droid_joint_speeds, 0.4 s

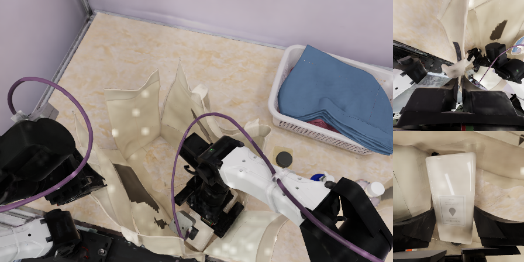R joints 57 113 78 -62 -19 -100, 161 -13 36, -37 8 -93, 40 91 -7, 86. L joints -46 45 72 -86 -14 -82, 108 202 262, 51 -19 -84, 51 -72 47, 6. Camera -11 -4 801, 44 9 -89, 24 -97 2

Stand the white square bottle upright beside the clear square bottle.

[0.00, 0.00, 0.01, -0.01, 0.00, 0.00, 0.00, -0.01, 0.01, 0.01, 0.01, 0.00, -0.01, 1.00]
